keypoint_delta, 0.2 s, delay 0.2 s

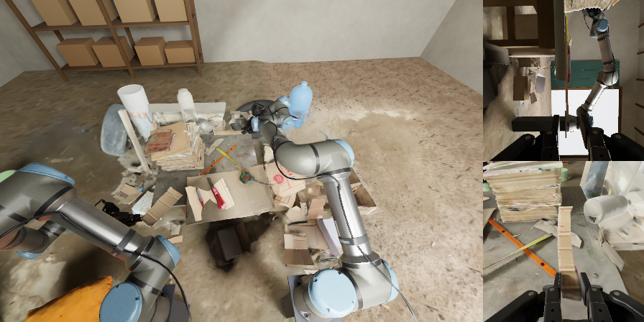R -2 796 935, -77 64 -1, -1 0 100, 28. L -527 892 406, 99 0 13, 0 -100 -1, 30. Camera 897, -2 76 65, 100 2 0

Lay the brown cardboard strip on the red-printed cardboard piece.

R500500500500500528501500472 L526502504499530500499469499
